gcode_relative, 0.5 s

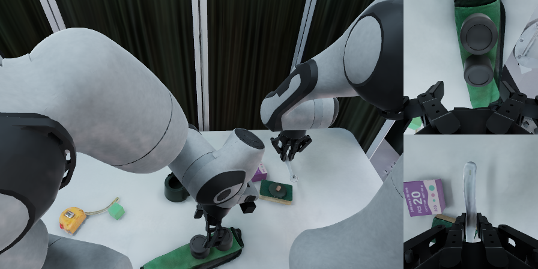R 463 -257 112, -3 -1 -100, 8 -100 1, 15. L 200 26 104, -11 32 -94, -95 -30 1, 80. Camera -152 0 781, 73 4 -68, 2 -100 -3

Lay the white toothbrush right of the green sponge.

T1 G91 G1 X-30.4 Y-53.7 Z-5.2 A0.0 B0.1 C-0.1 S0.0
T2 G91 G1 X40.4 Y-8.4 Z11.9 A-3.5 B0.5 C-8.9 S80.3
